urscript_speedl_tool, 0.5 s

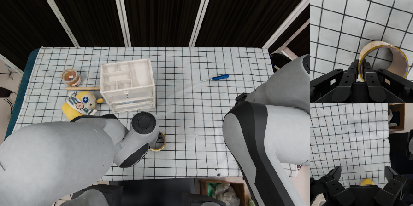R 261 557 148, 0 100 0, -11 0 -99, 85. L -28 817 132, 0 100 -1, 97 0 24, 7. Camera 870, 1 93 37, 100 -1 0

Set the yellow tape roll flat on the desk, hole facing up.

speedl(in_tool([0.000, 0.000, 0.000, 0.00, 0.00, 0.00]), a=5) # right
rq_move(0) # right
speedl(in_tool([0.000, -0.001, 0.001, 0.00, 0.00, 0.00]), a=5) # left
rq_move(255) # left
